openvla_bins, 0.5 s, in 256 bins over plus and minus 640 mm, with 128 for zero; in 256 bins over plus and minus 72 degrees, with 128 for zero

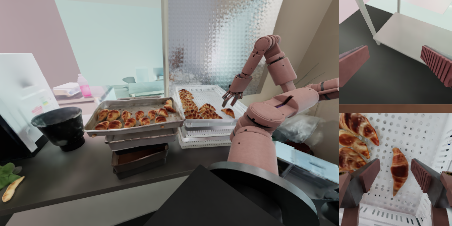R 356 -49 703, -7 70 71, 97 -13 23, 53. L -729 632 389, -53 35 77, 69 -34 64, 81. Base. Head -44 29. Camera 567, 0 -87 -48

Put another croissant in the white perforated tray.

111 120 134 129 137 134 172 128 128 128 128 128 128 255 128 128 128 128 128
